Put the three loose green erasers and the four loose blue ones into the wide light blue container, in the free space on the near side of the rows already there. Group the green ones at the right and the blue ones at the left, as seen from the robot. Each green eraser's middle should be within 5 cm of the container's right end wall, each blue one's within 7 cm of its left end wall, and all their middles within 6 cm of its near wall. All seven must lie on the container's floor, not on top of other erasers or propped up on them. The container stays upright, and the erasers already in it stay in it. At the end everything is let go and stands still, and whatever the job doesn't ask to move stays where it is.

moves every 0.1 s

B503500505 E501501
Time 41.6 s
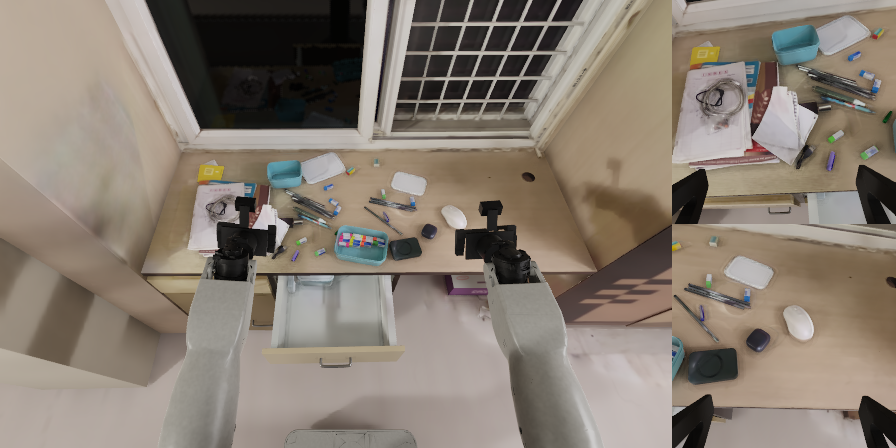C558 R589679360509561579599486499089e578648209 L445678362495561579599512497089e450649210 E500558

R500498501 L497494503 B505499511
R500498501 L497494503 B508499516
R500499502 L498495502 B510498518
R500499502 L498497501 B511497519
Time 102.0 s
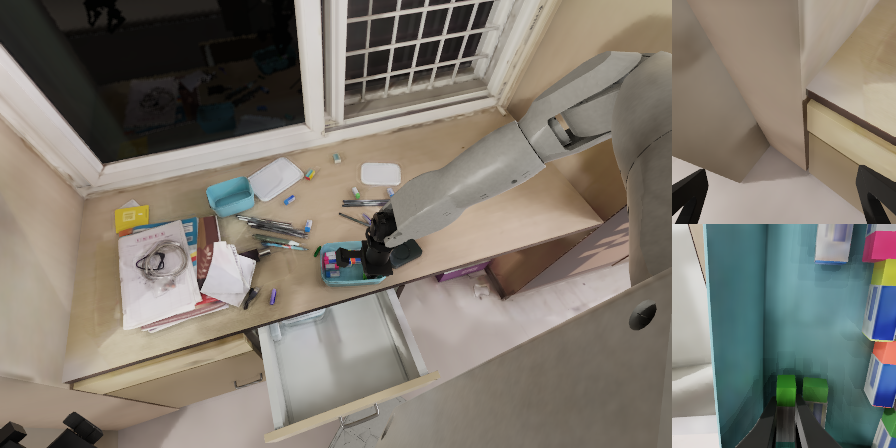C558 R523712340488599488490511599010e607583354 L369680245430560539556512582089e500651167 E443558

hold
hold
hold
R501502500
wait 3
R500502500500500500505
R500501500500500500505
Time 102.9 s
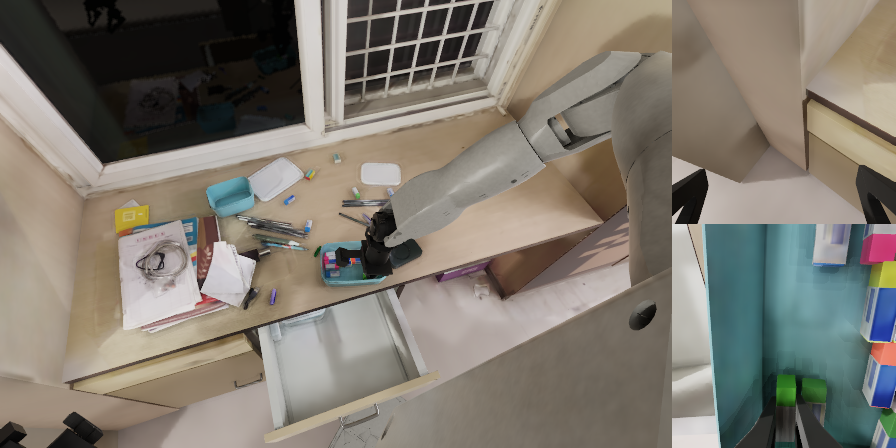C558 R523712341488599488490511599011e607583354 L369680245430560539556512582089e500651167 E443558

hold
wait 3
R499500500
R499499501
R499496503
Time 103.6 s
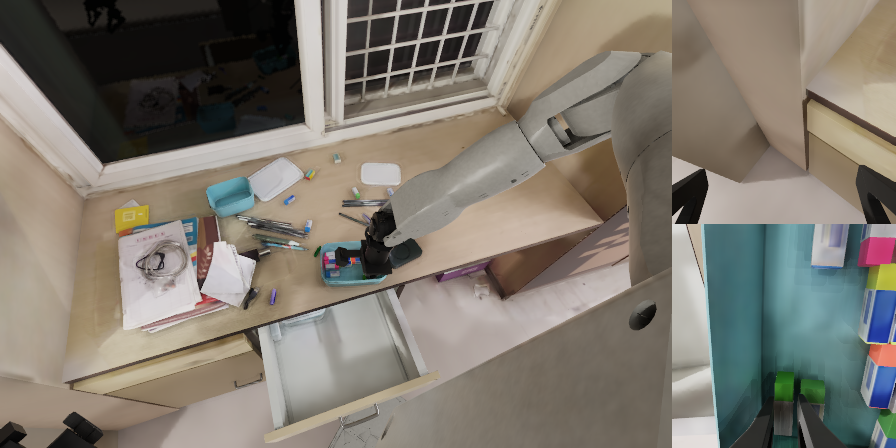C558 R522712341488599488490511599014e606583354 L369680245430560539556512582089e500651167 E443558

R499493504
R498489506
R499486507
R498481507
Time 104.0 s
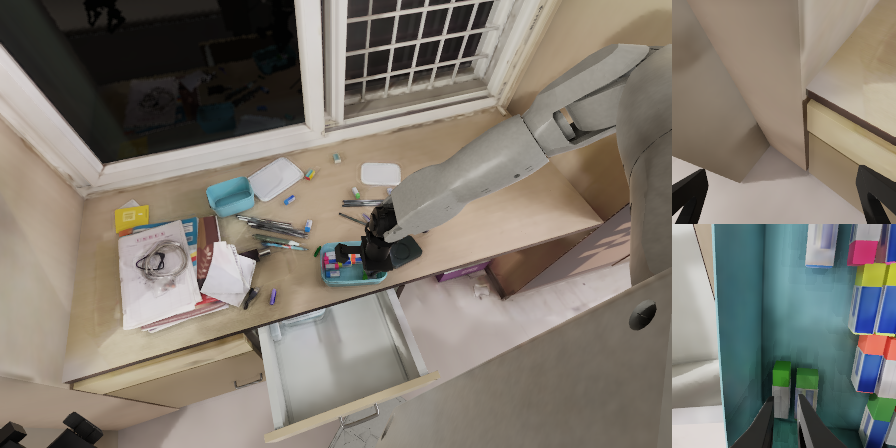C558 R522709342489599488490511599014e607580354 L369680245430560539556512582089e500651167 E443558

R496477507
R491475512501494501521
R488475515502490501521
R481482521503486501511
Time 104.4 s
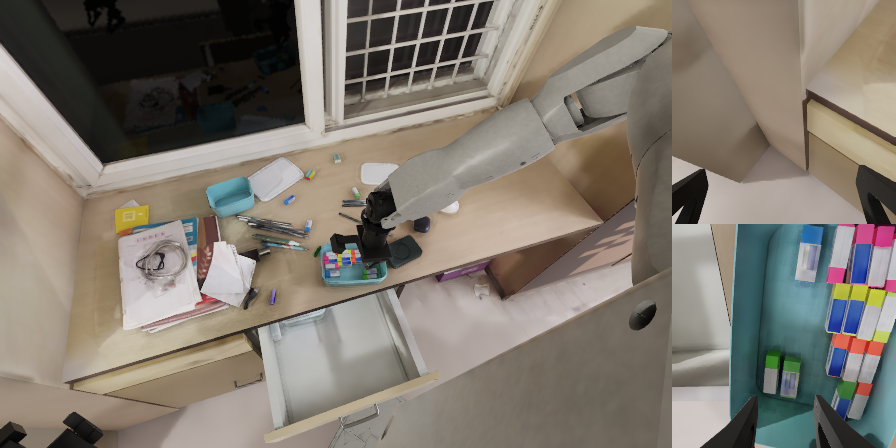C558 R519699345489599487480511597034e608576356 L369680245430560539556512582089e500651167 E443558

R476489523502482501500
R473495527503481501500
R471499525502481501500
R471501521502481502500
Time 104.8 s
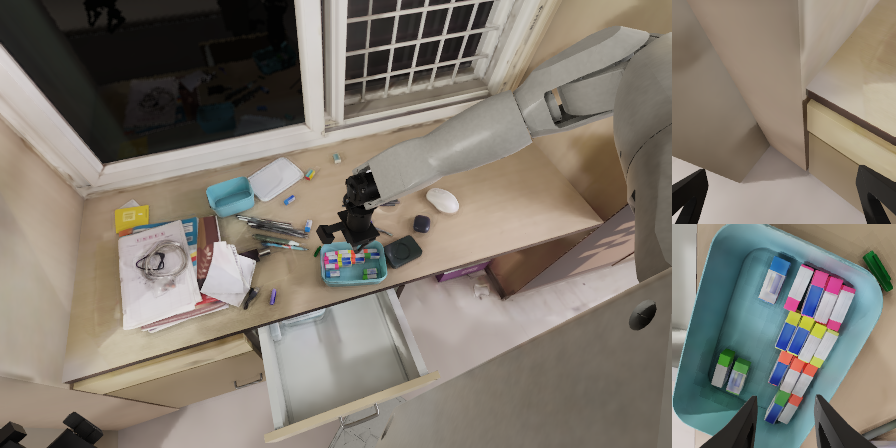C558 R510696355493599487454509588035e601577358 L369680245430560539556512582089e500651167 E443558

R471501523502481502500
R471500523502480502500
R471499524502480502500
R470499523502480502500
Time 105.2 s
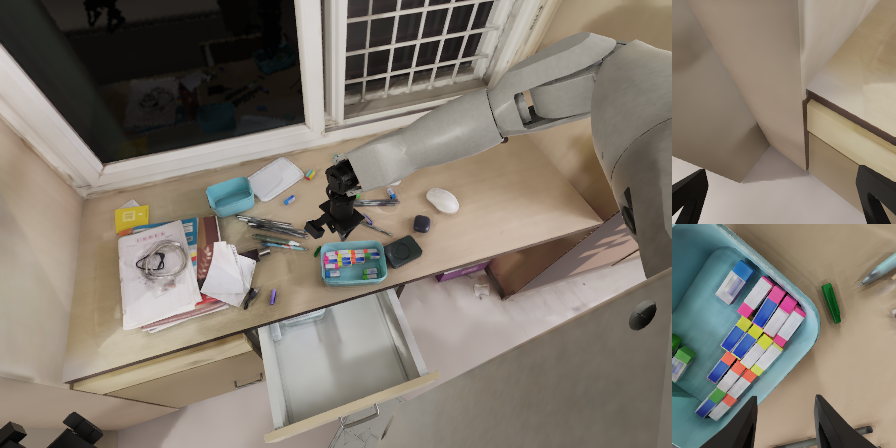C558 R502696363495599487433506574035e594580360 L369680245430560539556512582089e500651167 E443558

R471500523501481502500
R472500523501481502500
R472500523501480502500
R472501522501480502500
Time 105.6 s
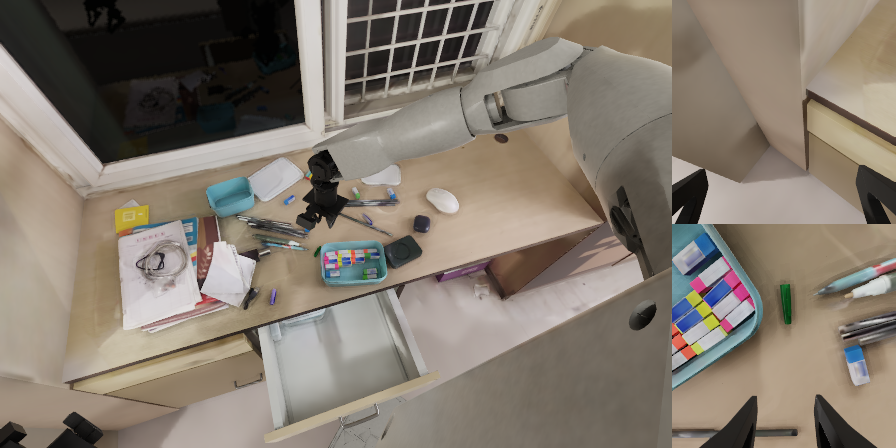C558 R491696374496599486413504549035e582583361 L369680245430560539556512582089e500651167 E443558

R472501522501481502500
R475506519501482502500
R479510516501485502500
R485511511501489501500
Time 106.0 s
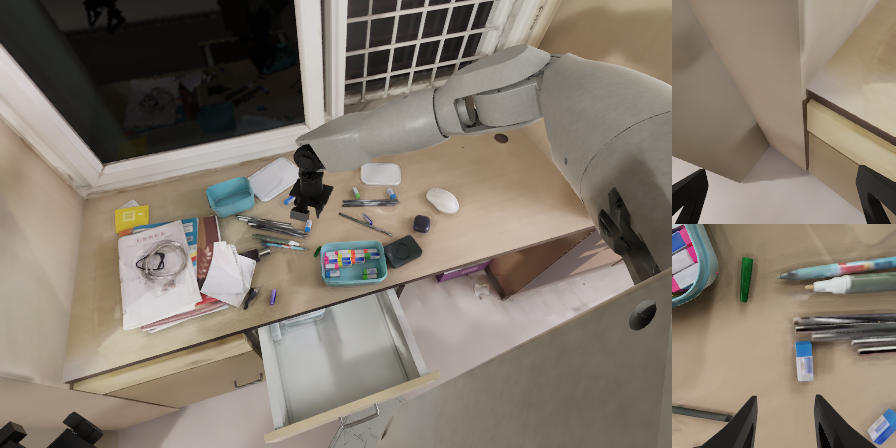C558 R482698381497599486404501527035e572586361 L369680245430560539556512582089e500651167 E443558

R490512506500493500500
R494513504500496500500e490514495
R496512504501497500500e492513495
R499514500500497500500
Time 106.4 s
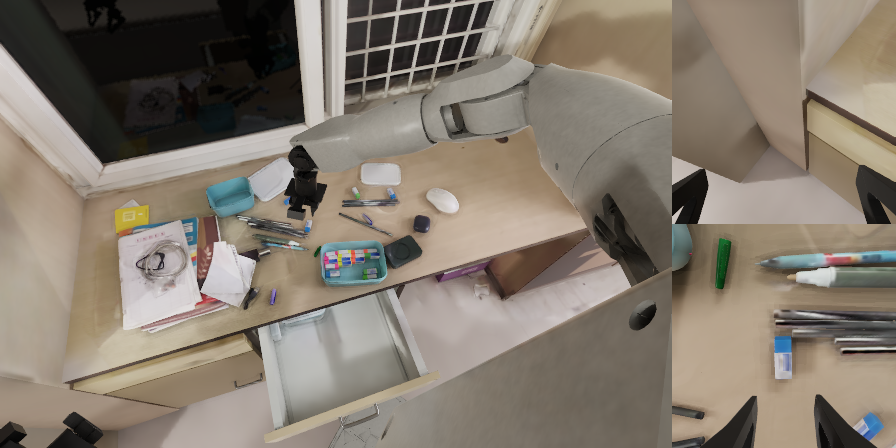C558 R479701384496599487402499522035e568590360 L369680245430560539556512582089e500651167 E443558

R501514499499497499500
R501510499
R500508499
R501509499
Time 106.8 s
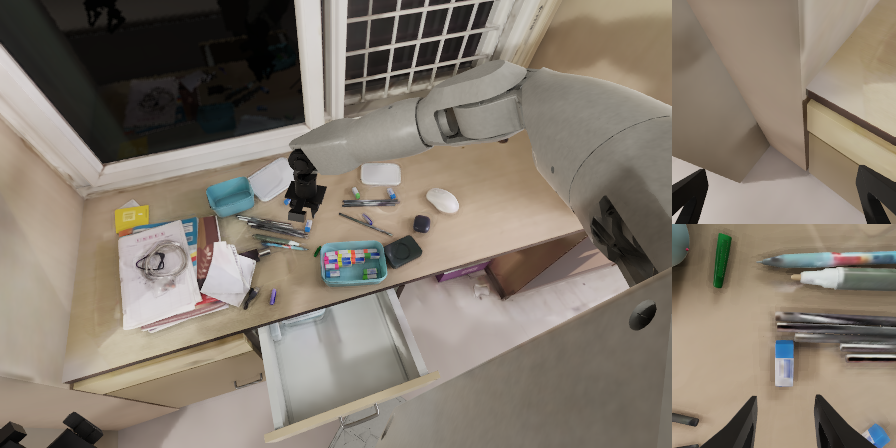C558 R479703384497599486402500520035e566591359 L369680245430560539556512582089e500651167 E443558

R502512499
R502510498
R502507497
R502504498
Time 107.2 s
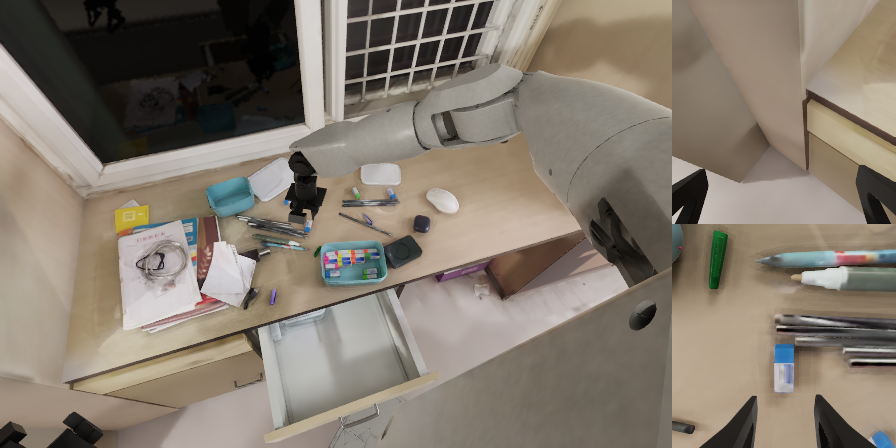C558 R479705384497599486402500520035e565592359 L369680245430560539556512582089e500651167 E443558

R501503499
R502503499
R501503499
R501502500
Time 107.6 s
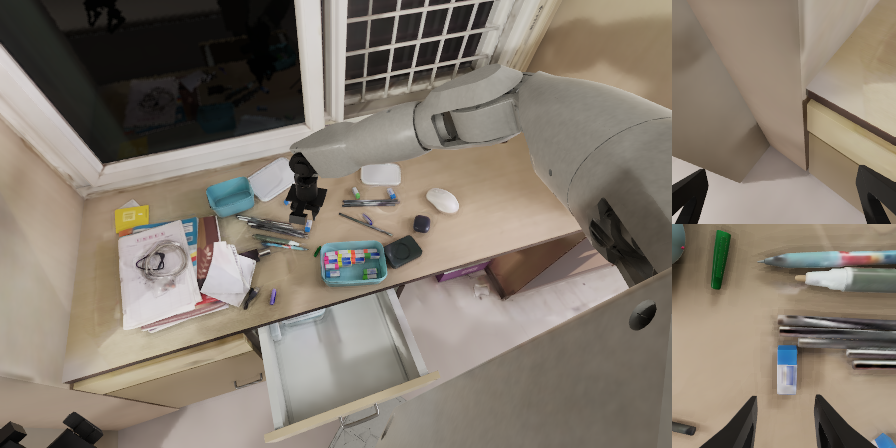C558 R479706384498599486402500520035e565592359 L369680245430560539556512582089e500651167 E443558

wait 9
R499504500
R500506499
R499509498
R499512497500499500500
R499514497
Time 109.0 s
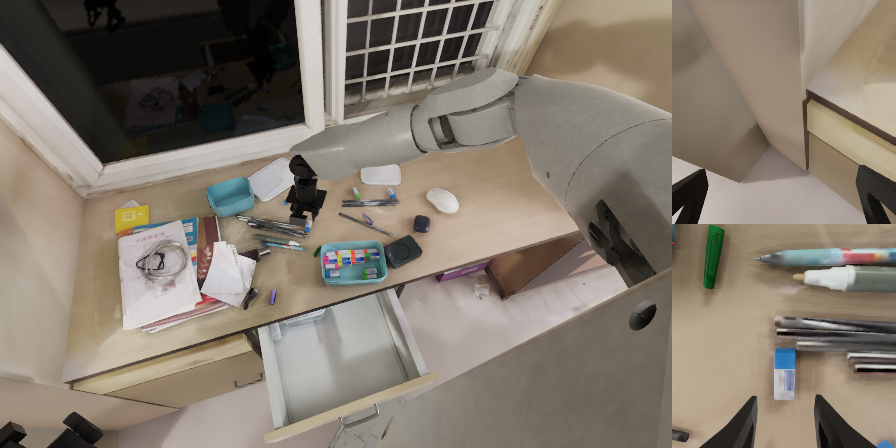C558 R479708384497599487402500519035e564594358 L369680245430560539556512582089e500651167 E443558

R500514496
R500514497
R500513498
R500512499
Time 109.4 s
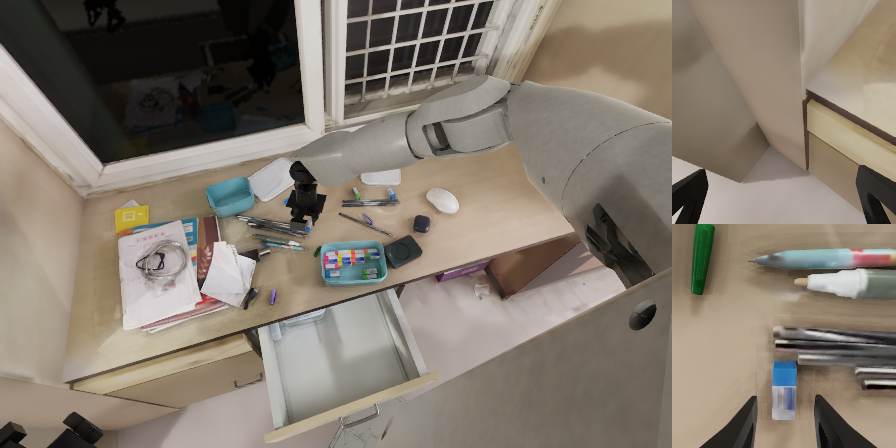C558 R479712384498599486402500519035e562596357 L369680245430560539556512582089e500651167 E443558

R500510499
R500507499
R500505499
R501504499500500500474
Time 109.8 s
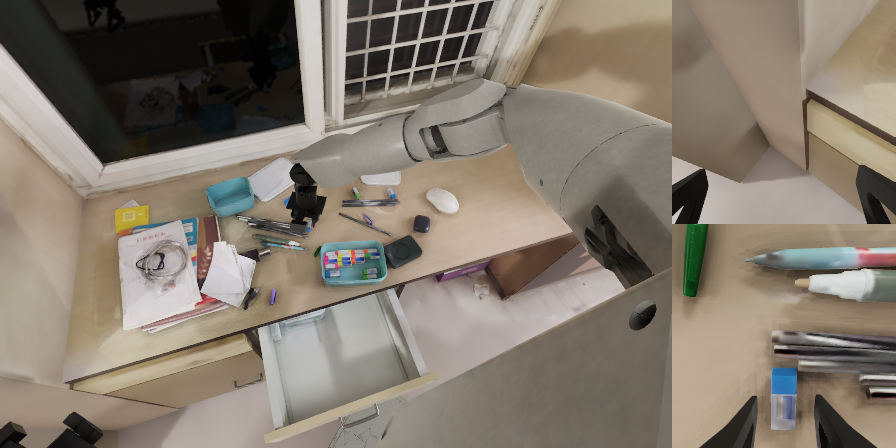C558 R479714383498599486402500519028e561597356 L369680245430560539556512582089e500651167 E443558

R501503499500500500474
R501503499500500500488
R501503499
R501503499
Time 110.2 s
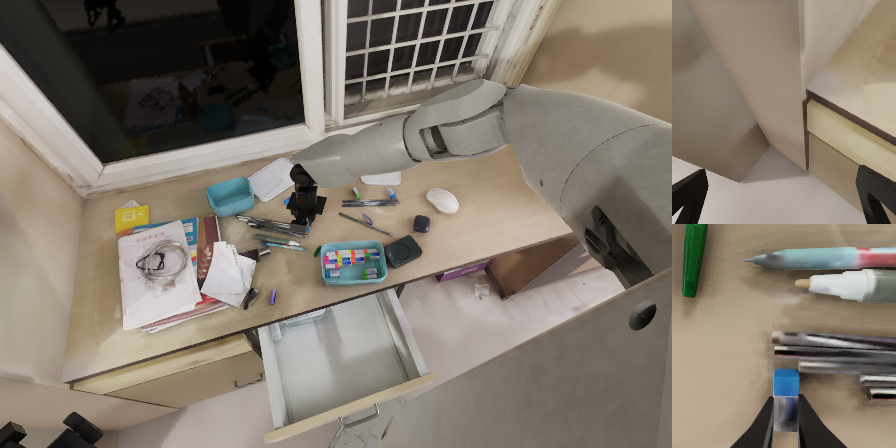C558 R479714383497599486402500519014e561597356 L369680245430560539556512582089e500651167 E443558

R501502500
R501499500500500500505
R500496500
R500484498
R500471499500502500500
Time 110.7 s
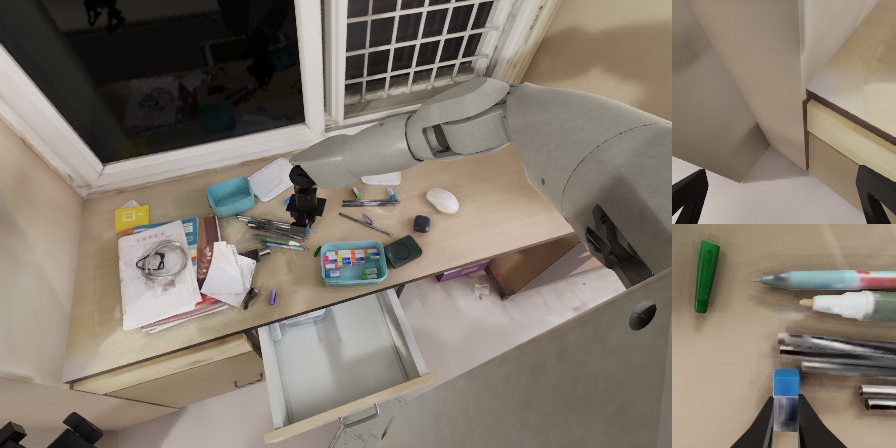C558 R479713381498599486402500517014e562596356 L369680245430560539556512582089e500651167 E443558

R504459499501507500500
R505453498501511501500
R509461492501515502500
R514473488500517501500
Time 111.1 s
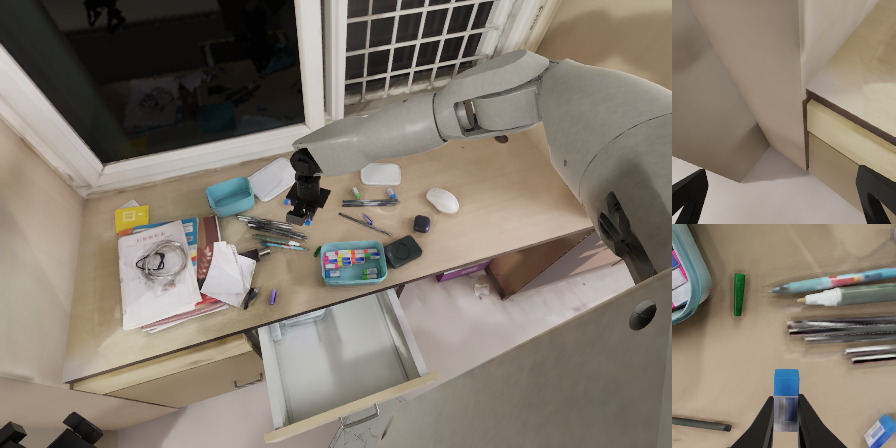C558 R481696378495599487406500535014e574587360 L369680245430560539556512582089e500651167 E443558

R518488483500518500500
R520499480500519499500
R521503478499519499500e526503495
R519502478499519500500e525503495
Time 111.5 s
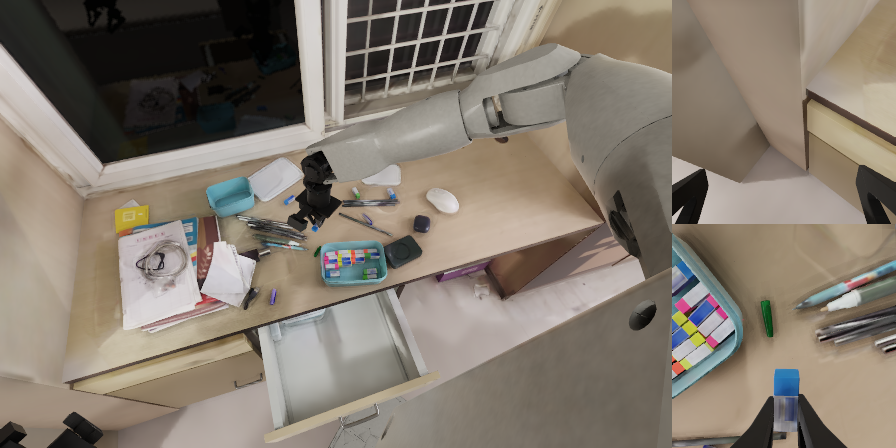C558 R487694371493599489417501555014e583585360 L369680245430560539556512582089e500651167 E443558

R519503479499520500500
R522503479499519499500
R520503480500518499500
R519501480500518500500
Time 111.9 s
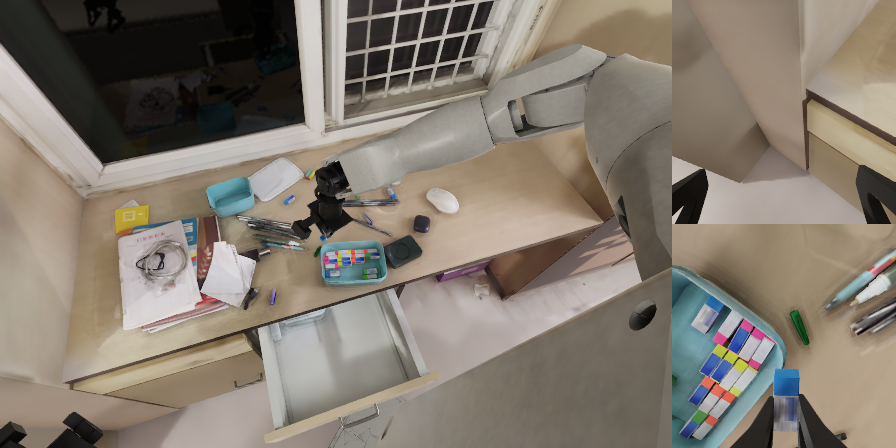C558 R494694362489599492438499579014e593584358 L369680245430560539556512582089e500651167 E443558

R517500479499519500500
R519501479499519499500
R520503479499519499500
R520503478499518499500
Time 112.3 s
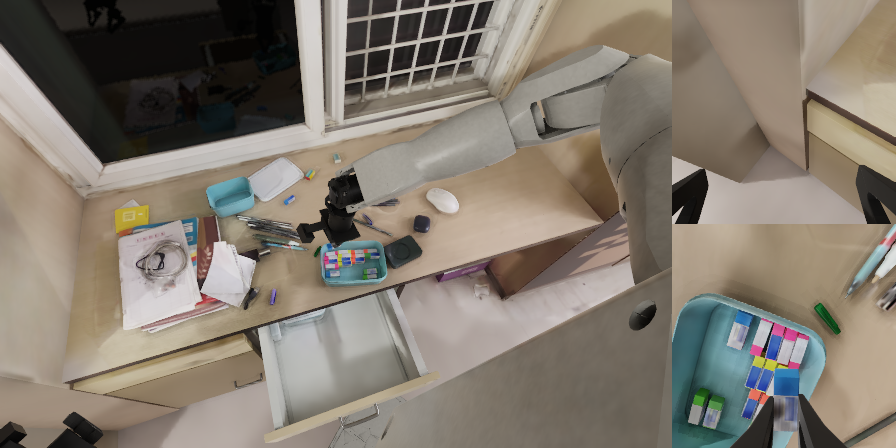C558 R499694355487599495460499591014e599584357 L369680245430560539556512582089e500651167 E443558

R521504478499518499500
R520504479499518499500
R515504485499510499500
R512508488499507499500
